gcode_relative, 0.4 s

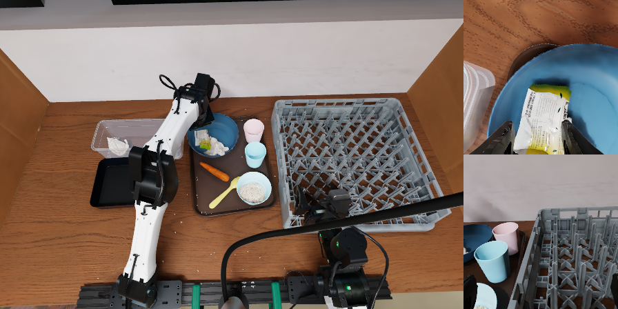R 243 -232 200, 99 9 -8, 9 -99 -7, 91. L 550 119 112, 39 14 -91, 35 -93 1, 32. Camera -13 2 849, 50 -1 -87, -3 -100 -1

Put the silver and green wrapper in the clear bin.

T2 G91 G1 X1.1 Y-7.8 Z-7.2 A0.0 B0.2 C0.5 S31.8
